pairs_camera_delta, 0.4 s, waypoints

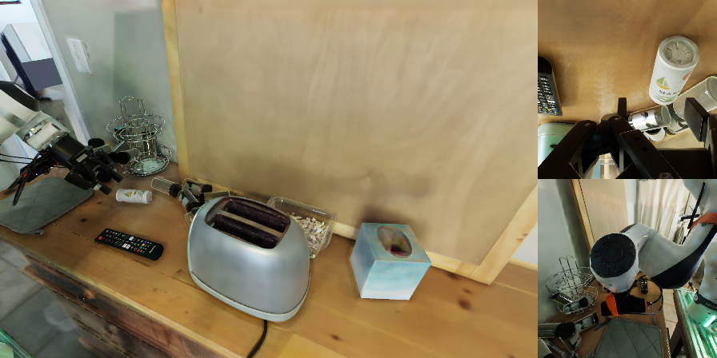R -450 16 757, 66 65 39, 6 -56 83, 55. Camera 548, 5 -82 -57

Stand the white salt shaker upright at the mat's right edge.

position x=+1 y=-10 z=+21 rotation rx=+0.3 ry=+0.0 rz=-0.8 grip=-1
